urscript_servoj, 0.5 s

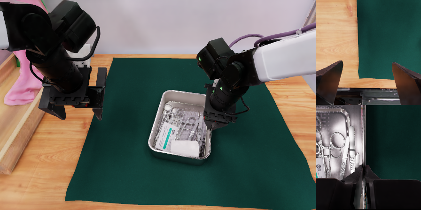R joints 30 97 57 -28 12 39, 307 -144 44, 41 1 -91, -18 -98 -10, 5. L joints -28 83 65 -52 -10 -26, 265 184 131, 36 1 -93, 1 -100 -1, 86. Camera -69 -10 494, 71 2 -70, 2 -100 -1
servoj([0.5167, 1.6960, 0.9999, -0.4859, 0.2024, 0.6796]) # right
rq_move(239) # right
servoj([-0.4808, 1.4567, 1.1313, -0.9110, -0.1810, -0.4534]) # left
rq_move(0) # left

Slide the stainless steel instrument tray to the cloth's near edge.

servoj([0.5489, 1.5893, 0.8875, -0.4997, 0.1373, 0.6016]) # right
rq_move(255) # right
